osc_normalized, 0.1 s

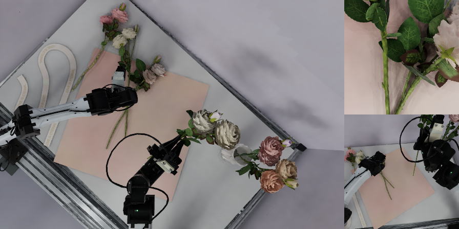R 480 -139 435, 100 -4 -1, 4 97 23, 12. L 488 144 93, 43 11 -89, 56 -81 17, 31. Camera 460 -122 1350, 6 5 -100, 66 -75 0

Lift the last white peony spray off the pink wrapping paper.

[0.014, -0.053, 0.075, 0.009, -0.063, -0.020, 1.00, 0.017, -0.004, -0.026, -0.006, 0.007, 0.010, 0.37]
